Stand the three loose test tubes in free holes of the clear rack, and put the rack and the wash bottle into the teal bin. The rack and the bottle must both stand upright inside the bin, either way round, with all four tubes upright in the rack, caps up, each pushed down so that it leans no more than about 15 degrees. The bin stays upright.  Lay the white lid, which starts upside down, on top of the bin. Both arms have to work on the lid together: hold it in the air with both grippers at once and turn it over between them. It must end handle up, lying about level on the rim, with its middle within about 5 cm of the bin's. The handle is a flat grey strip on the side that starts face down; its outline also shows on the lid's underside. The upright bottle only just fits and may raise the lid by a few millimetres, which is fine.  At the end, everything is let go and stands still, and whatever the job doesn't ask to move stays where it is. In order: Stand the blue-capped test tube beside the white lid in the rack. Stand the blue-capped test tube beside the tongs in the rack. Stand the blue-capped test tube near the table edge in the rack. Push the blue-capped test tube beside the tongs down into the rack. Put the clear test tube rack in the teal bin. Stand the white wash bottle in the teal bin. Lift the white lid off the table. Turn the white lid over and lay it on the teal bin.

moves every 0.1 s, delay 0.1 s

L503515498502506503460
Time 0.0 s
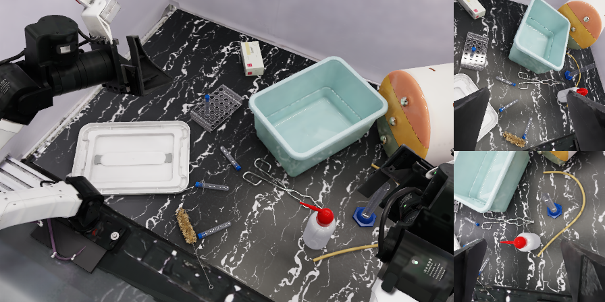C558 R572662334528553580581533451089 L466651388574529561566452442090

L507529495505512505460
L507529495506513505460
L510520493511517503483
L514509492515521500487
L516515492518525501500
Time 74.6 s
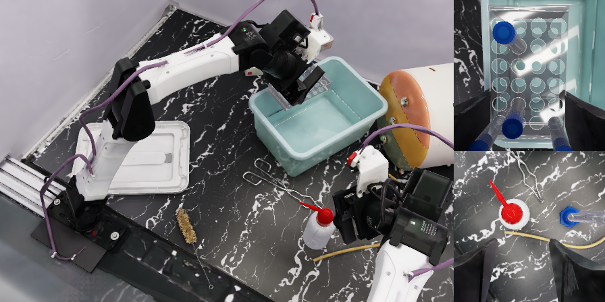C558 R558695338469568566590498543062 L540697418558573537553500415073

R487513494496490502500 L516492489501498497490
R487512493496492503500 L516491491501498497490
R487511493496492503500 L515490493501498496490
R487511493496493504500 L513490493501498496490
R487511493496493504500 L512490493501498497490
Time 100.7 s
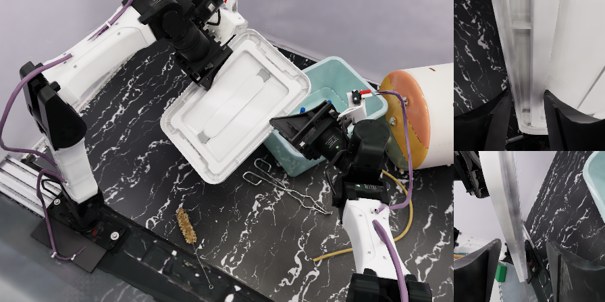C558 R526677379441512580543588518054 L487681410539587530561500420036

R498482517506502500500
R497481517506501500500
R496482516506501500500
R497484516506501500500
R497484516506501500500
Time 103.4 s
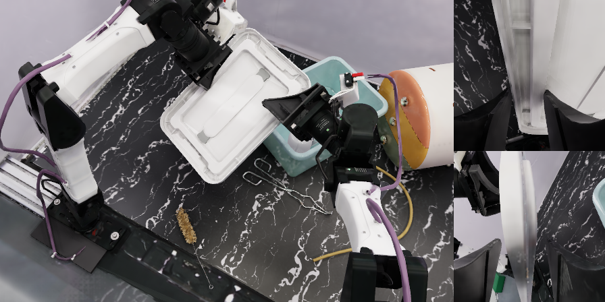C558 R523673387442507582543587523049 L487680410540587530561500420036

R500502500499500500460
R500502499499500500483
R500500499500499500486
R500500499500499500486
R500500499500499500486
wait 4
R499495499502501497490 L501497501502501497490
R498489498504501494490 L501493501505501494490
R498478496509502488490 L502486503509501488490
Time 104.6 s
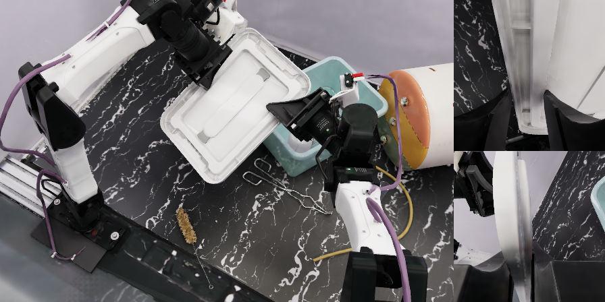C558 R523673387443508582544587523014 L487680410540586530561500420036

R495468494512502483490 L502479504513502483490
R494461492515503480490 L504473504515503479490
R495459492516504478490 L507471505516504478490
R497462493516505478490 L511473507516505477490
R499464494516506477490 L514476509516506477490
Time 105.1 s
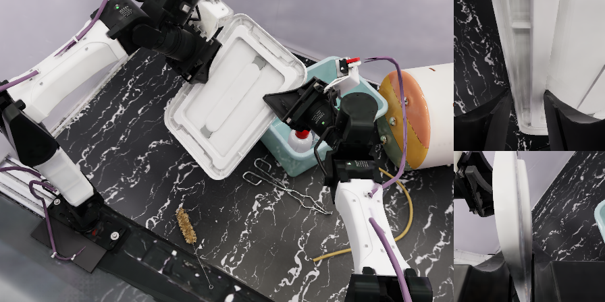C558 R521663386444506583559573535014 L486672409555572543561501421036

R500465494515506477490 L516476510516506477490
R500464494516506476490 L517474510516506477490
R500463493517506476490 L518471510517506476490
R500464493517506476490 L519471510517506476490
R500465494517506476490 L519471510517505476490
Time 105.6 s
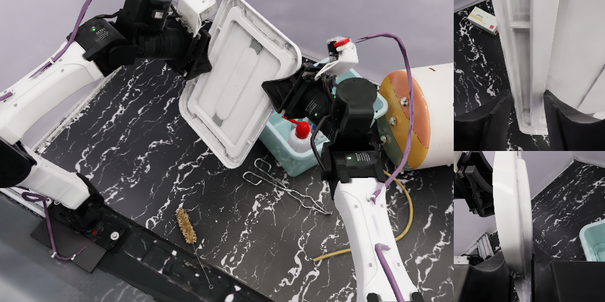C558 R519651384448505585576549544014 L488665411572547551558500419037

R500465494517505475490 L520469510517505476490
R500466494516505475490 L520469510517505476490
R500466493516505475490 L520469510517505475490
R499468493516505475490 L520469510517505475490
R498469493516504475490 L520469509517505475490
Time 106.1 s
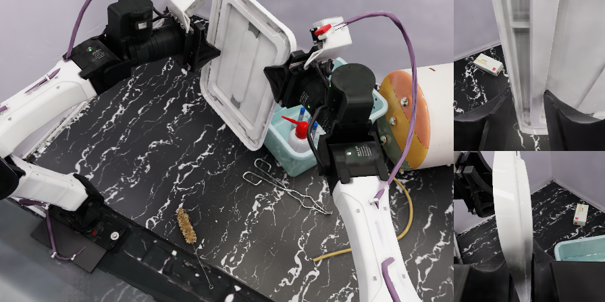C558 R519640384453503588587519546014 L493656413582517555556500417037

R498469493516504475490 L520467509517505475490
R498470493516503475490 L519466509517504475490
R498472494516503474490 L520467509516505475490
R499475496515503474490 L522470508516505475490
R500478498514503474490 L522472509515505475490
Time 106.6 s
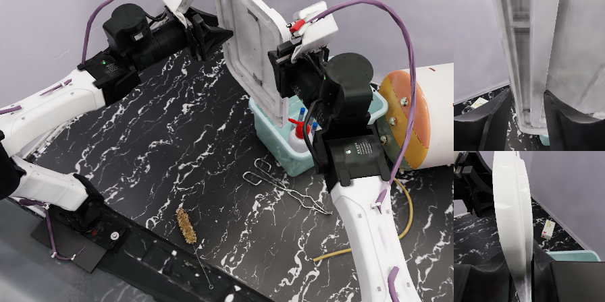C558 R519630383457499590590486542013 L499646416584484551552501415037

R500479499513502474490 L520473509514504474490
R500481500513501474490 L518473510514503474490
R500483500512501473490 L517474510513502474490
R500484500512501473490 L517474509513502474490
R500484500512501473490 L516472509513502474490
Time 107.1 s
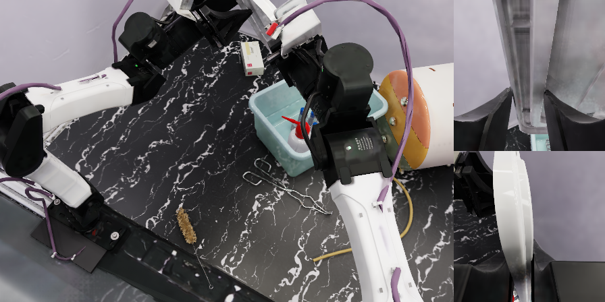C558 R521622384461495592583455533013 L507637421578453542548501412037

R500486500510500477490 L512474507512501478490
R500488499508500481490 L507476504510500482490
R498491498506499485490 L503481502508499486490
R499494498505499488490 L502484502507499489490
R501496500504500489490 L503487503506500490490
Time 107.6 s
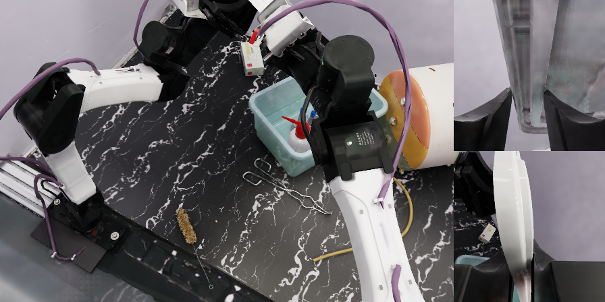C558 R523617385461494592572435526013 L512631424566433534546500411037

R502497501503500490490 L504489504505500491490
R502498501502500491490 L504491504504500492490
R502500501501500493490 L502494503503500494490
R500503500500500495490 L501497502501500497490
R500504500499500497490
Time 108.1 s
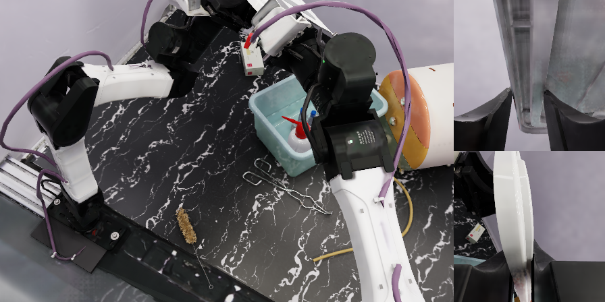C558 R523615385461492592566428522013 L513628425560426530546501411037

R500504500499500497490
R501504500499500497490
R501504500
R501505500 L502500501
R500505500 L501501501
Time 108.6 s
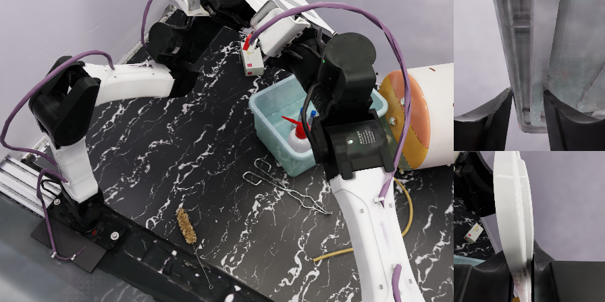C558 R523615385460492591565427522013 L513627425560425529546501411036

R500505500
R500505500
R500505500
R500505500
R500505500
R500504500 L501501501500499500523
R500504500 L500501501500499500523
